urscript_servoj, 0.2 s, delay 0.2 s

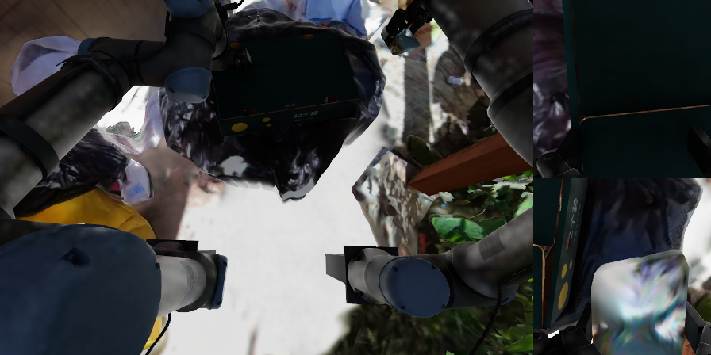R joints -84 -113 -80 -77 95 -23, 656 -351 640, 0 9 -100, 46 -88 -8, 72. L joints -94 -94 -113 -48 89 -16, 538 136 615, 26 -3 -96, 19 -98 8, 88. Camera 72 -2 1202, 27 3 -96, 3 -100 -2
servoj([-1.4725, -1.9700, -1.3961, -1.3387, 1.6663, -0.3959]) # right
rq_move(44) # right
servoj([-1.6348, -1.6476, -1.9644, -0.8332, 1.5582, -0.2725]) # left
rq_move(0) # left

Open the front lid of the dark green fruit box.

rq_move(161) # right
servoj([-1.5759, -1.6252, -1.9748, -0.8538, 1.4698, -0.2244]) # left
